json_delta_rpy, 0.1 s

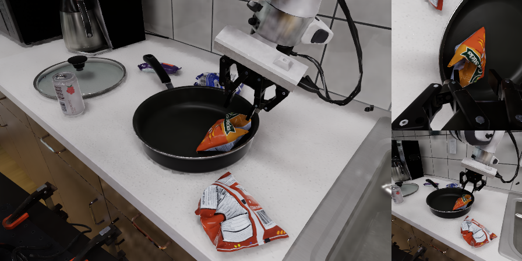R 496 -226 108, 0 28 -96, -6 96 28, 47. Camera 37 -425 423, 67 44 -60, 55 -83 0

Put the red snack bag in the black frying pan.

{"arm": {"position": {"x": -6.2, "y": -2.9, "z": 0.3}, "rotation": {"roll": -0.4, "pitch": 0.1, "yaw": -3.9}}}
